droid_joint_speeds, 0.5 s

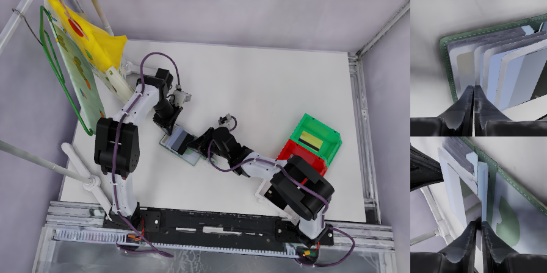R joints 49 118 56 28 -10 83, 285 121 30, 41 74 -54, -26 -47 -84, 5. L joints -10 123 92 -66 17 20, 331 205 28, -17 -28 -95, -45 -83 32, 0. Camera 44 49 966, 28 2 -96, 7 -100 0

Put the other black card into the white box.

[-0.03, -0.08, -0.16, 0.07, -0.03, -0.02, 1.00, 0.00, 0.01, 0.01, 0.00, 0.00, 0.00, 1.00]
